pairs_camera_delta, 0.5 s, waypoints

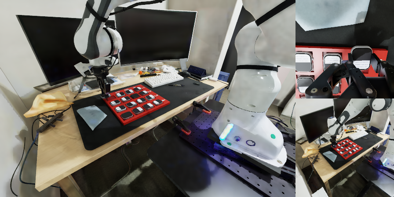R -239 -24 647, -3 86 51, -63 -42 66, 41. Camera 368, 1 -86 -52

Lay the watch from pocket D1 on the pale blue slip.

position x=-43 y=+33 z=-59 rotation rx=+0.3 ry=-3.9 rz=-3.8 grip=-13
